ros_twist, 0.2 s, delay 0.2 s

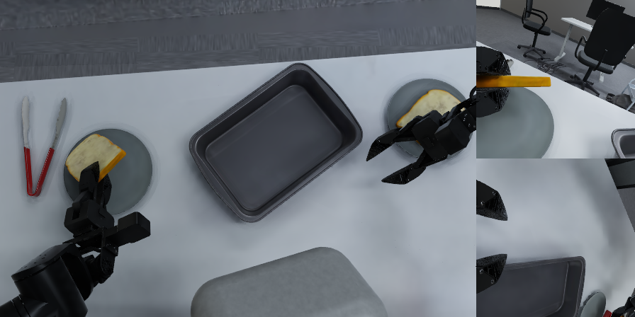R 360 -262 121, -31 63 -71, 80 58 16, 49. L 379 326 107, 88 5 -48, -41 -42 -81, 10. Camera 156 35 1123, 23 -1 -97, -3 -100 0

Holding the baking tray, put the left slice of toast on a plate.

right_twist: {linear: {x: 0.000, y: 0.000, z: 0.000}, angular: {x: 0.00, y: 0.00, z: 0.00}}
right_gripper: {position: 0.050}
left_twist: {linear: {x: -0.007, y: -0.008, z: -0.036}, angular: {x: -0.09, y: 0.13, z: 0.00}}
left_gripper: {position: 0.050}
